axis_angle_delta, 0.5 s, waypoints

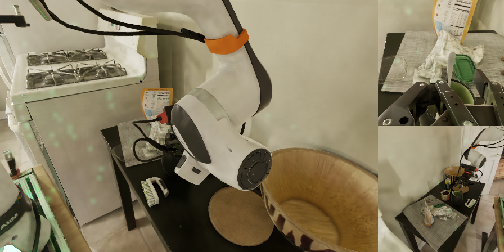R 448 -57 173, 34 86 -38, 93 -35 4, 41. Camera 106 -430 512, 61 59 -53, 72 -70 4

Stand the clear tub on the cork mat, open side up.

position: -5.6 5.6 2.1; rotation: -0.99 -0.01 0.16 20.9; gripper: 4.0
